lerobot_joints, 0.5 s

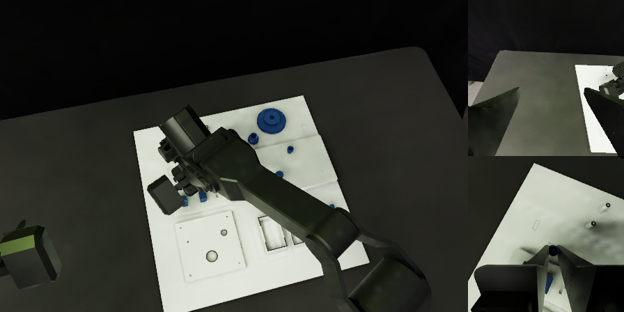R joints 27 127 98 -33 1 3, 475 -9 47, 43 19 -88, 41 -91 0, 9. L joints 0 69 73 -44 0 -1, 347 252 281, 77 0 -64, 1 -100 1, 85. Camera 150 0 760, 43 -12 -90, -26 -97 1
{"right_j1.pos": 27.4, "right_j2.pos": 127.0, "right_j3.pos": 98.2, "right_j4.pos": -33.5, "right_j5.pos": 1.4, "right_j6.pos": 3.0, "right_grip.pos": 11, "left_j1.pos": 0.2, "left_j2.pos": 68.6, "left_j3.pos": 72.7, "left_j4.pos": -44.2, "left_j5.pos": 0.3, "left_j6.pos": -0.9, "left_grip.pos": 99}

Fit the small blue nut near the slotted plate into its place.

{"right_j1.pos": 27.4, "right_j2.pos": 127.5, "right_j3.pos": 96.6, "right_j4.pos": -31.0, "right_j5.pos": 1.4, "right_j6.pos": 3.2, "right_grip.pos": 0, "left_j1.pos": 0.2, "left_j2.pos": 68.6, "left_j3.pos": 72.7, "left_j4.pos": -44.2, "left_j5.pos": 0.3, "left_j6.pos": -0.9, "left_grip.pos": 99}
